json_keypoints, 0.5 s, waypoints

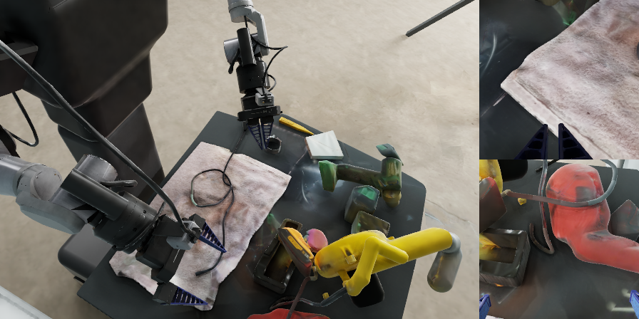R 346 -216 153, 82 13 -56, 15 -99 -1, 103. L 279 190 70, 49 -63 -59, -79 -62 0, 10. Camera 494 -397 804, -27 55 -79, 90 44 0
{"right": {"points": [248.1, -231.2, 220.9, 336.7, -154.9, 153.7, 355.2, -276.9, 152.8]}, "left": {"points": [219.4, 266.0, 141.6, 266.8, 180.5, 70.3, 290.7, 199.2, 70.3]}}

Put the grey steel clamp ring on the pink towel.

{"left": {"points": [186.9, 315.0, 120.2, 241.0, 220.0, 48.1, 295.6, 309.6, 47.4]}}
